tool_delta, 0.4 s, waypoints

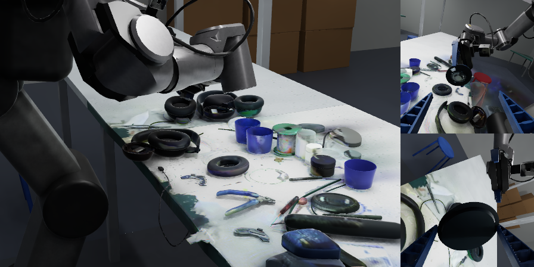R -34 316 1258, -36 32 87, 32 -84 44, 85. L -98 272 1394, 37 0 -93, -88 -31 -35, 94. Camera 513, 0 35 94, 100 0 0

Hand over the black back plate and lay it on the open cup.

R529458490553480506486 L506519472500500500501
